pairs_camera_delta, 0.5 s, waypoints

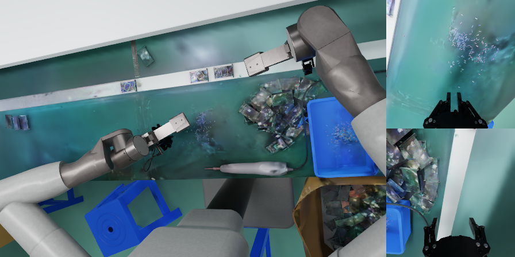R 298 -201 723, 32 -12 94, -27 -96 -3, 70. L -86 22 940, 33 -12 94, 49 87 -6, 14. Camera 895, -32 11 -94

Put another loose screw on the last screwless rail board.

R: position x=+0 y=+0 z=+0 rotation rx=+0.1 ry=-0.1 rz=+0.1 grip=+1 | L: position x=+12 y=+11 z=+13 rotation rx=-0.1 ry=-0.5 rz=+0.4 grip=+1
